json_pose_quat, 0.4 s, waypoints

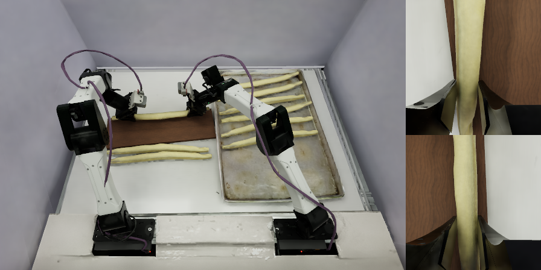R 468 99 53, -3 83 -56, 99 9 8, 27. L 452 324 47, 9 -59 -80, -100 -5 -7, 28. Camera -109 45 859, 50 -1 -87, -1 -100 1
{"right": {"position": [0.468, 0.099, 0.053], "rotation": [0.320, -0.583, -0.664, -0.341], "gripper": 0.027}, "left": {"position": [0.452, 0.324, 0.047], "rotation": [0.192, 0.681, -0.660, 0.252], "gripper": 0.028}}

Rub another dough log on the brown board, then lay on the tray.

{"right": {"position": [0.467, 0.098, 0.044], "rotation": [0.342, -0.586, -0.656, -0.331], "gripper": 0.012}, "left": {"position": [0.449, 0.325, 0.042], "rotation": [0.211, 0.686, -0.652, 0.247], "gripper": 0.012}}
